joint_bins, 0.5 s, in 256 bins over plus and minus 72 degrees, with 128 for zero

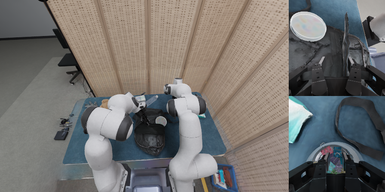R joints 8 44 -14 -93 10 115 100, 601 -294 45, -33 0 -94, -40 91 14, 26. L joints -61 13 44 -136 -55 115 62, 373 -1 137, -38 -54 -75, -91 5 42, 44. Camera -114 -11 1091, 64 3 -77, 1 -100 -3

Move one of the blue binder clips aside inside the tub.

129 128 127 126 127 131 134 77 128 128 128 128 128 128 128 131
